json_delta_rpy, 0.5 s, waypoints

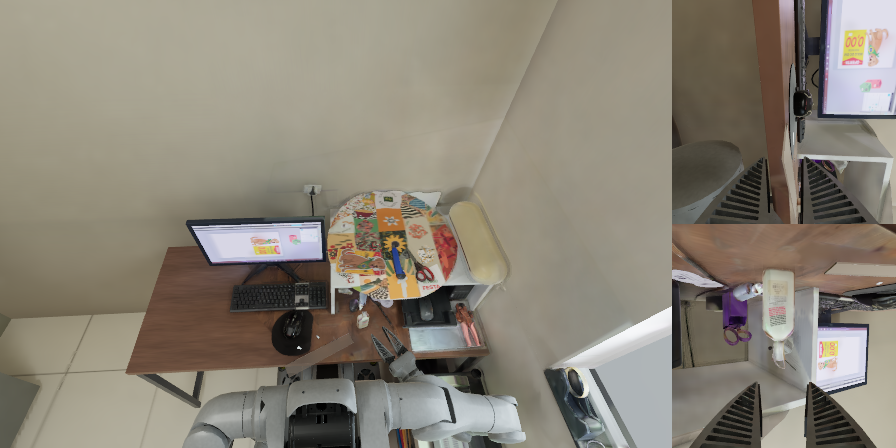R 329 -210 152, 86 50 -2, -50 86 0, 46. L 201 157 7, 95 -28 -14, 13 -5 99, 33. Camera -126 -26 1398, 63 -3 -77, -5 -100 -1

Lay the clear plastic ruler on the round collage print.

{"right": {"position": {"x": -0.3, "y": 0.1, "z": 0.0}, "rotation": {"roll": -0.1, "pitch": 0.0, "yaw": 0.0}, "grip": 0.40}, "left": {"position": {"x": 5.4, "y": 5.5, "z": -3.8}, "rotation": {"roll": -0.6, "pitch": -0.6, "yaw": 1.7}, "grip": 0.28}}
